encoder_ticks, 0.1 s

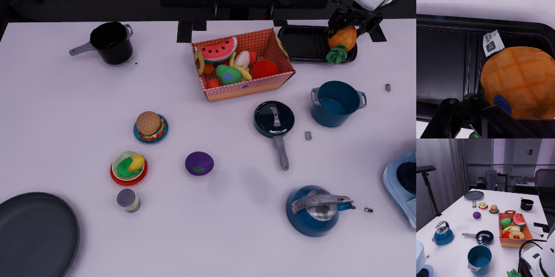R joints 25 28 13 -132 -21 151 55, 370 298 49, -7 -13 -99, -1 99 -13, 75. Camera 1074 -137 721, -45 0 -89, 1 100 0
2327,2367,2196,543,1810,3768,2679,75

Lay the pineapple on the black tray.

2331,2374,2187,539,1797,3795,2682,35
